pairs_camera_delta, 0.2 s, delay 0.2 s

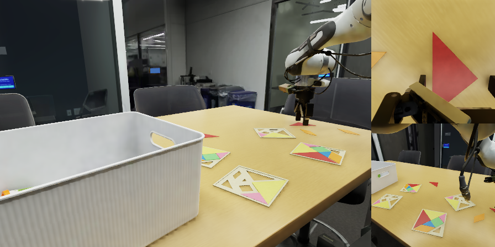R 538 -3 1014, 1 97 25, 12 -25 96, 84. Camera 273, -2 -97 -26

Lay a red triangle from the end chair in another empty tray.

position x=-3 y=-1 z=-2 rotation rx=+0.2 ry=-0.1 rz=-0.4 grip=-1
